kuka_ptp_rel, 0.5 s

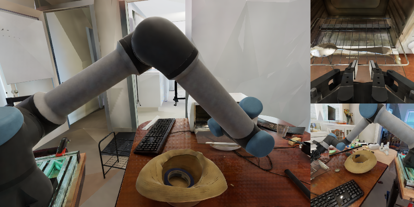R joints -184 -28 75 -159 -44 -61, 818 261 86, 30 70 -64, 92 -39 0, 25. Camera 269 -379 455, 23 93 -28, 97 -25 -5

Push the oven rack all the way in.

PTP_REL {A1 1.66, A2 1.56, A3 -3.23, A4 0.12, A5 -0.65, A6 2.18}
GRIP(25.0)
